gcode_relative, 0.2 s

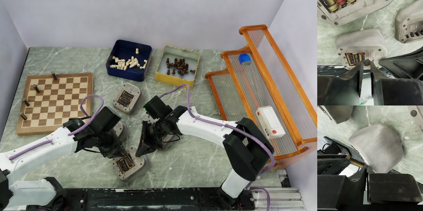R 158 18 82, -11 58 -81, -11 -82 -57, 0. L 157 78 92, 24 -34 -91, 45 -79 41, 14. Camera -171 -6 968, 51 -5 -86, -2 -100 5

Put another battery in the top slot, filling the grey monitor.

T2 G91 G1 X1.3 Y-2.6 Z-6.4 A0.0 B0.9 C0.3 S0.0
